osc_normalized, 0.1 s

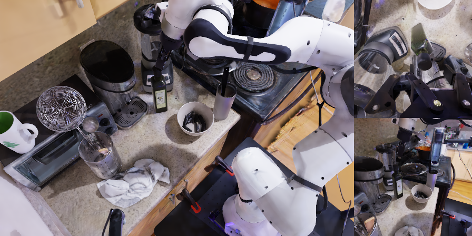R 533 -133 316, 26 11 -96, -40 91 0, 60. Camera 65 303 1013, 34 -37 -86, -73 -68 1

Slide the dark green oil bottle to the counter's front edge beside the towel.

[0.013, 0.006, -0.028, 0.000, 0.000, 0.000, -0.37]
